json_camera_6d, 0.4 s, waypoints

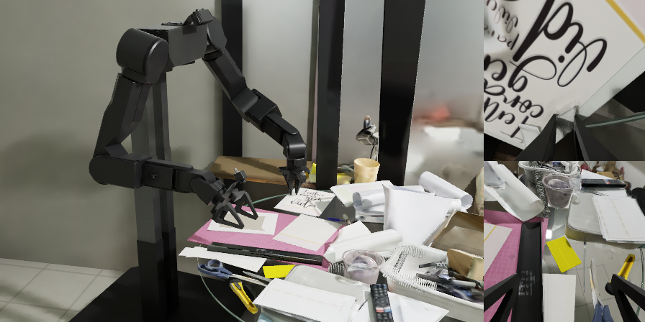R 15 167 1528, 75 62 -22, -39 16 -91, 99. L 191 113 2012, 0 94 34, -98 7 -20, 18. Base. Camera 813, 0 -94 -34
{"right": {"position": [0.015, 0.167, 1.528], "rotation": [0.529, -0.766, -0.365, -0.394, 0.158, -0.905], "gripper": 0.099}, "left": {"position": [0.191, 0.113, 2.012], "rotation": [0.211, 0.334, -0.919, -0.978, 0.070, -0.199], "gripper": 0.018}, "base": [0.000, 0.000, 0.000]}

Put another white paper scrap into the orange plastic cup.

{"right": {"position": [0.015, 0.167, 1.528], "rotation": [0.524, -0.770, -0.364, -0.395, 0.160, -0.905], "gripper": 0.099}, "left": {"position": [0.188, 0.109, 2.010], "rotation": [0.212, 0.345, -0.914, -0.977, 0.059, -0.204], "gripper": 0.014}, "base": [0.000, 0.000, -0.001]}
